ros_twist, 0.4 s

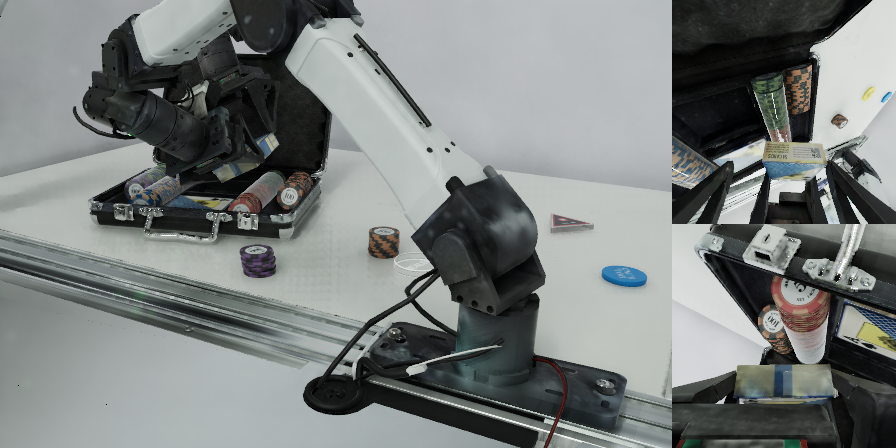R 252 39 91, 85 -16 -51, -11 89 -45, 64. L 321 78 117, -12 -43 -89, 12 -90 42, 93. Camera -497 -514 318, 84 44 -32, 47 -88 1

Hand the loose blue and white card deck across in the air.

right_twist: {linear: {x: -0.001, y: 0.002, z: 0.000}, angular: {x: 0.00, y: -0.01, z: 0.00}}
right_gripper: {position: 0.024}
left_twist: {linear: {x: 0.004, y: 0.015, z: 0.033}, angular: {x: 0.00, y: 0.00, z: 0.00}}
left_gripper: {position: 0.093}
